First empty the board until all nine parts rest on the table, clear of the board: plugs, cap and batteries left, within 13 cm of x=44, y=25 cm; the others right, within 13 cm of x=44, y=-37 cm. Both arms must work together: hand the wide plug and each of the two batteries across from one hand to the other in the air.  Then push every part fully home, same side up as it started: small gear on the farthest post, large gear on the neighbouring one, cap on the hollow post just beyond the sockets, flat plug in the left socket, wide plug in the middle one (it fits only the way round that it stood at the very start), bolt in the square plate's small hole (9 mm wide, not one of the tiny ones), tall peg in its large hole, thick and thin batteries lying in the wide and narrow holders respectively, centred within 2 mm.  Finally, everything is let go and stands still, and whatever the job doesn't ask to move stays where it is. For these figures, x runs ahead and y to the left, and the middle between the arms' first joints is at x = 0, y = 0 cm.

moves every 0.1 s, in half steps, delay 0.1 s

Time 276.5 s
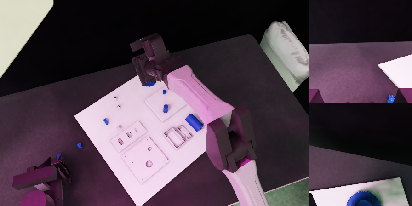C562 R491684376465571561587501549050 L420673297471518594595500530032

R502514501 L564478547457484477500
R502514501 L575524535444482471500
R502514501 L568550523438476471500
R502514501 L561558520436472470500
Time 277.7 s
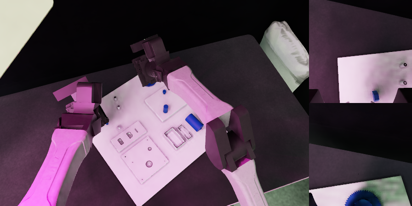C562 R491686376466572560587501549050 L450675325469582549583498556032

L556520491464486482500
L552516494472490482500
L542516489481494487500
L534514488489496490500
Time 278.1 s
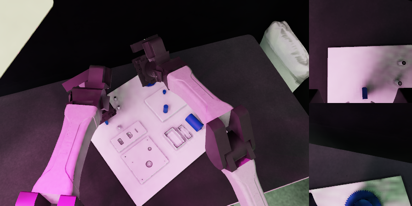C562 R491686376466572560587501549050 L454679326472590533579502562032

L528508492496498492500
L527498503502500494500
L525494513506502496500
L525494515508502496500
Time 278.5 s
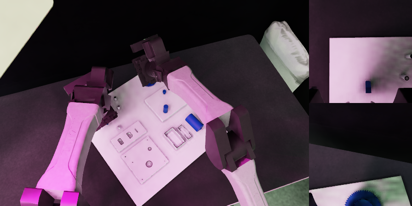C562 R491686376466572560587501549050 L455680323472592528578505563032

L526494517508502494500
L525494519510502495500
L523494518508502496500
L515494518508502496500
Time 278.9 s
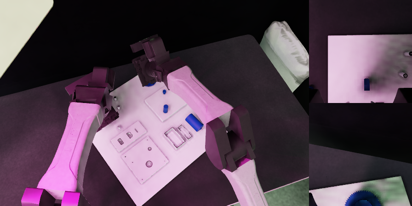C562 R491686376465572560587501549050 L456680323473592528578504562032

L508494515507500498500
L499496508
L496498505
L496498501
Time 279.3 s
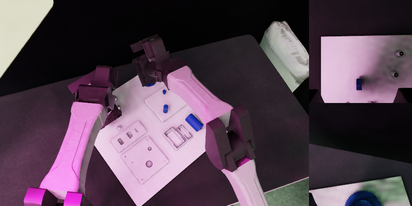C562 R491686376465572560587501549050 L458680325475592531579501562032

L496500499
hold
hold
hold
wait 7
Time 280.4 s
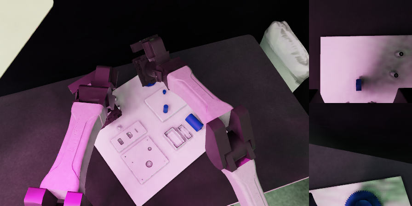C562 R491686376465572560587501549050 L458680325475592531579501562032

L497496501
L497496501
R500498500502500501460 L490504511502502501496
R500498500502500501460 L480512521502504501500
R500500500502500501463 L478520528
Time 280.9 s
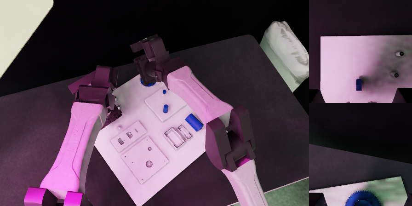C562 R491685376465572560587501549030 L458680325475592531579501562025

R503502499500500500472 L472530533500506500500
R503502497499502497472 L477536526
R504502495499500497472 L486536516
R504480495500502500490 L495526509
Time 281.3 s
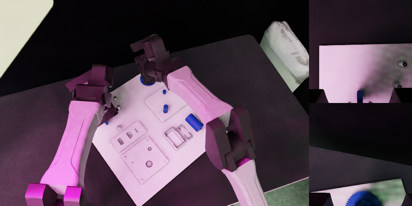C562 R491685377465571561587501549030 L455683329474591532579501561027

R506458494 L502518507
R540428486504508501490 L501518504
R577400479507514504490 L501518503
R625404472507524504490 L499520502
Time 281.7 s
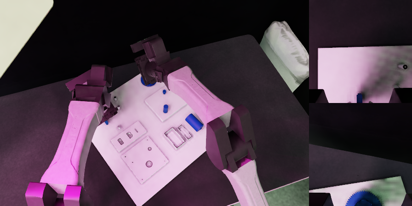C562 R494685372467574559587501548030 L455683329474591533579500561027

R654412486513532506490 L500520500
R668438495515536507490 L500518500
R670468491511538504490 L500512500
R661486484508536503490 L497506501
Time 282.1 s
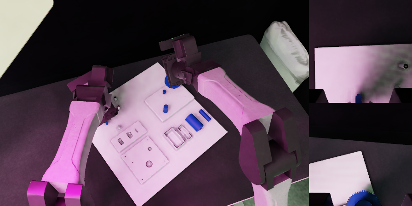C562 R518677368475573564593501536030 L455685329475591532580501560027

R654488480506534502490
R645478483508532503490 L497496503
R639470487511530504490 L497494501
R623470493512526502490 L499494502
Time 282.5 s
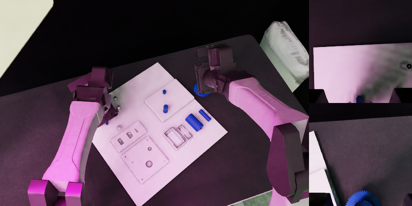C562 R544681362487575564598501519030 L455686329476592531580501559027

R610478492510524501490 L501494503
R583494496510518501490 L501494503
R563510494508512501490 L501494503
R536520499508506501490 L501496503
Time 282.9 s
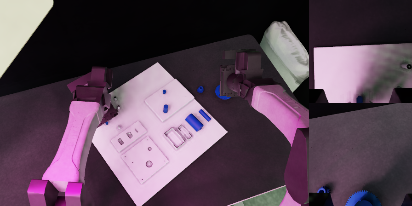C562 R564683359497575567600501504030 L455686330476592532580501560027

R515522507508502501490
R501512515510500501490
R498510518508500501490
R499514515
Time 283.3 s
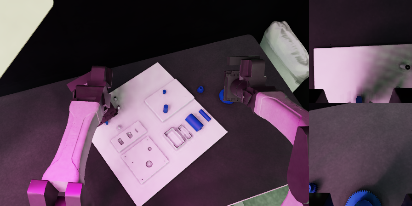C562 R566686358497573569600500503030 L455686330476592532580501560027

R499520508
R499522504
R500520500
R500518500
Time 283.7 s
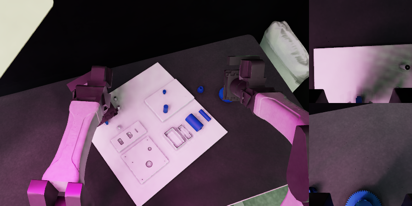C562 R565686359497572570600500503030 L455686330476592532580501560027

R500514500
R500514500
R499514497
R501510498
